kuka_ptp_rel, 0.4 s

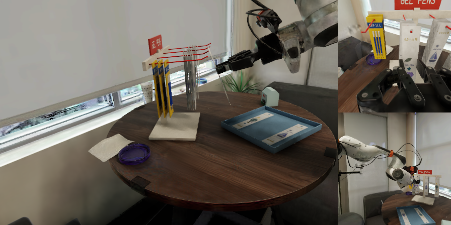R joints 7 -5 -10 -124 97 147 67, 676 42 225, 78 52 -34, 55 -84 -1, 32. Camera 302 626 386, 67 -63 -39, -71 -70 -9

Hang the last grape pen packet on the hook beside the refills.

PTP_REL {A1 0.17, A2 0.72, A3 0.11, A4 0.62, A5 0.42, A6 0.16, A7 -0.19}
GRIP(0.0)
